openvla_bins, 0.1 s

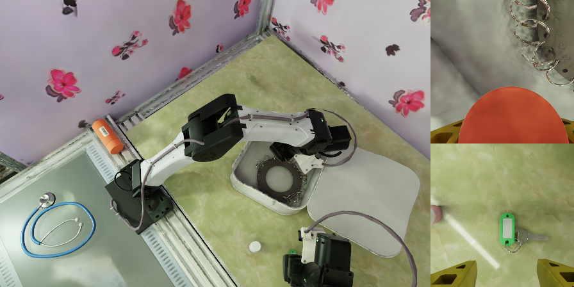R 212 295 678, 2 13 99, 100 6 -3, 45. L 214 -3 853, -6 -2 100, -76 64 -3, 51. Camera 837, 0 -41 -91

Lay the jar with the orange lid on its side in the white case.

128 129 134 128 128 129 126 127 129 130 128 127 129 181
